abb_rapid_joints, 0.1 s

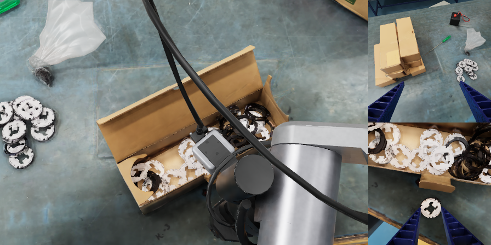R joints 85 -120 -86 -148 -80 59 -50, 251 -238 18, 22 13 -97, 54 -84 1, 39. L joints 68 78 100 -139 108 52 73, 340 324 262, 77 -21 -60, -25 -97 1, 103. Camera 103 -147 727, 38 -4 -92, -13 -99 -1
T_ROB_R: MoveAbsJ [84.7,-119.6,-86.3,-148.1,-80.1,58.9,-49.5], vmax, fine, tool0;
T_ROB_R: g_MoveTo 38.9;
T_ROB_L: MoveAbsJ [67.8,78.0,100.4,-139.0,107.9,51.6,73.4], vmax, fine, tool0;
T_ROB_L: g_MoveTo 103.4;

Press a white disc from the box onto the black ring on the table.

T_ROB_R: MoveAbsJ [84.7,-119.7,-86.3,-148.1,-80.0,58.9,-49.4], vmax, fine, tool0;
T_ROB_R: g_MoveTo 51.2;
